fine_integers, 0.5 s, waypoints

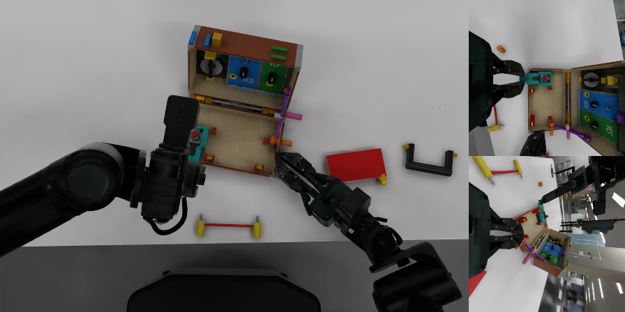R 444 -103 36, 67 67 -31, 71 -70 2, 0. L 416 80 47, 24 -4 -97, -17 -99 0, 13. Camera 303 -1 843, 17 -1 -98, 2 -100 2
44363,-10296,3622,-20628,-8757,-15014,0,41598,8041,4742,30892,-2661,3740,1327

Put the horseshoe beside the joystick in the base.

43812,-10434,2361,-20896,-8752,-14633,0,42955,7816,4741,30866,-2678,3762,0
